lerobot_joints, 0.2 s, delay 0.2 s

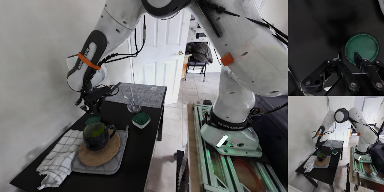R joints 5 41 -4 -99 3 140 14, 666 20 37, -1 -1 -100, 25 97 -2, 30. Camera 208 414 479, 28 -80 -54, -95 -30 -4
{"j1.pos": 5.0, "j2.pos": 40.6, "j3.pos": -3.5, "j4.pos": -99.0, "j5.pos": 2.5, "j6.pos": 139.7, "j7.pos": 14.1, "grip.pos": 36}

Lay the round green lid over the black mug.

{"j1.pos": 4.3, "j2.pos": 42.6, "j3.pos": -3.1, "j4.pos": -99.7, "j5.pos": 3.0, "j6.pos": 142.4, "j7.pos": 13.2, "grip.pos": 37}
